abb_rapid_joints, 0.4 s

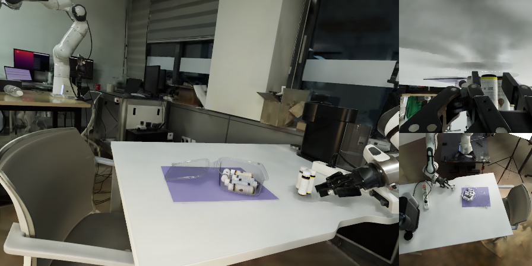R joints -67 59 28 -103 39 127 -143, 532 -210 30, 39 76 -52, -89 45 0, 34. Camera -5 384 302, 94 -29 -20, -26 -96 13
MoveAbsJ [-66.8,58.7,28.0,-102.6,39.1,126.6,-143.0], vmax, fine, tool0;
g_MoveTo 34.2;

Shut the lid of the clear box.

MoveAbsJ [-65.0,40.1,30.0,-115.6,38.6,131.5,-134.7], vmax, fine, tool0;
g_MoveTo 59.9;
